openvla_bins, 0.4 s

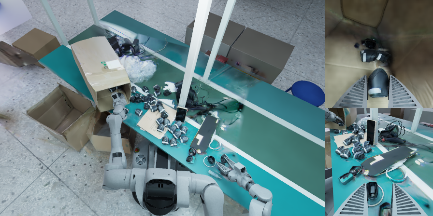R 386 348 1233, -37 -31 88, 90 -36 25, 55. L -356 -96 1544, -23 -40 89, 91 -40 5, 48. Camera 1347, 2 -52 -85

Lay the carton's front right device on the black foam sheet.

143 117 114 128 128 128 122 163 174 75 130 131 132 95
